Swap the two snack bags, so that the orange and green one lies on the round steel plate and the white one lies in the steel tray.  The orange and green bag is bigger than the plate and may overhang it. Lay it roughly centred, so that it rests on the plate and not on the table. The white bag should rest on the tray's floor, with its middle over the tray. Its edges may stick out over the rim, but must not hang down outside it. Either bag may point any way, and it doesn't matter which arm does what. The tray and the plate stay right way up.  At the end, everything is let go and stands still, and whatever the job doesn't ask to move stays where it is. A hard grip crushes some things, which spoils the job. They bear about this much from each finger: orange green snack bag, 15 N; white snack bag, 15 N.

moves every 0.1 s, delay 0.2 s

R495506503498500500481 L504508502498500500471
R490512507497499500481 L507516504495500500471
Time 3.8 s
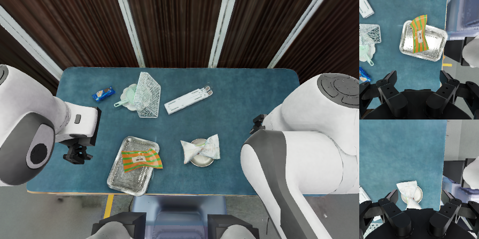C568 R556640282502600499499499400085e555552165 L429637284501600499500499400085e429553167

R480524513493498500483 L514531507489499500473
R470535519489497499500 L521545511484499500488
R460547526483496499500 L527555515479498500500
R454553531479496499500 L530559520475498499500
R452556535476496499500 L530558522473498499500
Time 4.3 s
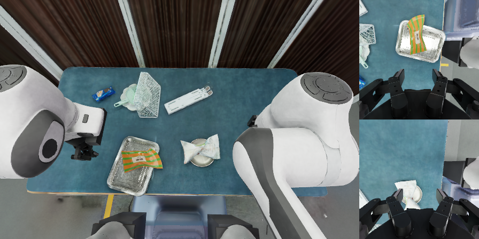C568 R552644283503600495502495400066e554550171 L431643284500600492500492400056e429550174

R451558537474496500500 L529556523472497499500
R452557537473496500500 L528554521471497500500
R452556534472496499500 L528552519471497500500
R452554533472496499500 L529552519471497500500
R452553532473496499500 L530553519472497499500
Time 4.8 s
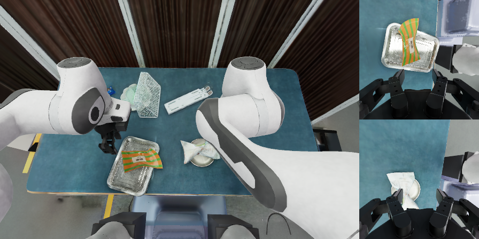C568 R537663293506595470509470405066e552546207 L440663289501593463501463407056e431545207

R455549531477496499500 L530553519474497499500
R458546529480497499500 L530554519475497500500
R466537523484498498500 L526546516480498500500
R473528518488499498500 L523538514484498500500
R483515512492500498500 L517523510490498500500
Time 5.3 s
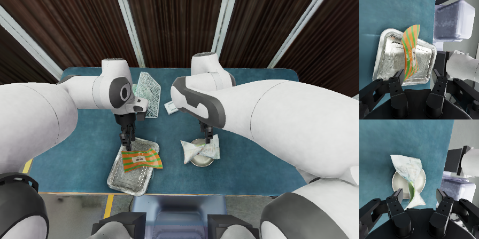C568 R522681303510584447515446417066e546557242 L448681294502578438502437422056e434554240

R491506507495500498500 L511509506494498500500
R496499503497501498500 L507500503496498500500
R498497500 L506496501497498500500
R498497498 L506496500498498500500
R499498497 L505498499498498500500
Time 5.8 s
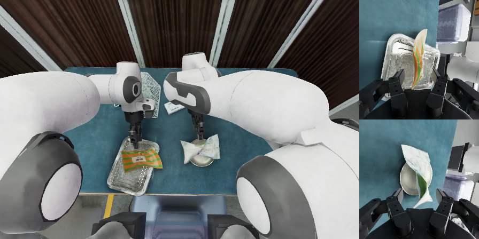C568 R517687307510580441516440421066e543565253 L452689297502572430502430428056e436562254

R499499498 L504499499
R498501499 L503500499
R499502500 L502501500
R499502500 L501502500
R500502501 L501502501
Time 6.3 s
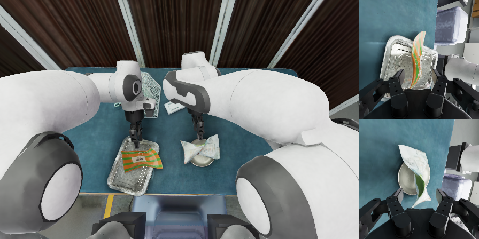C568 R517686306511579440514439422066e543565253 L453688297503571429503429429056e436562254

L500502501
L500502501
hold
hold
hold
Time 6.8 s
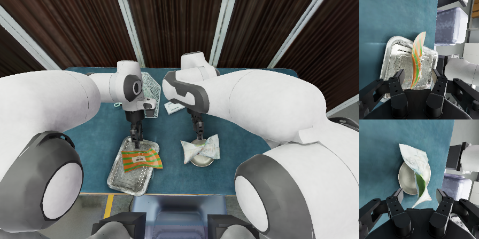C568 R516686306511579439514438422066e543566254 L453688297503570429503429430056e436563254

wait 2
R503509492 L500509491
R504519484 L501518483500499500500
R506527478 L501525476
R506531476501499501500 L501528474
R506529477 L501525475
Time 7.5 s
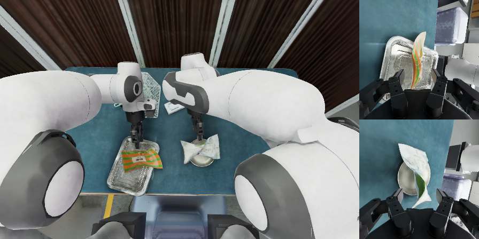C568 R516688305511578439514438423066e543566254 L454690295503570428504428430056e436563255

R505522482 L501519480
R504517486 L501514484
R503513489 L500511486
R503512490 L500510488
R503512491 L500510488
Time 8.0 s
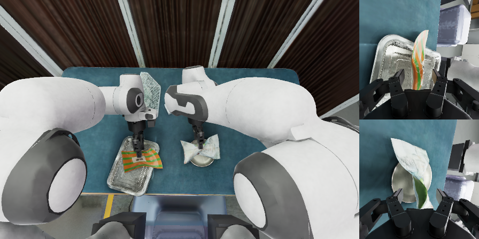C568 R518696299511577438514437424066e543566254 L454697289503569428504428431056e436564256

R503512491 L500510488
R503512491 L501510488
R503512491 L501509489
R502510492 L501507491
R502508494 L500506493
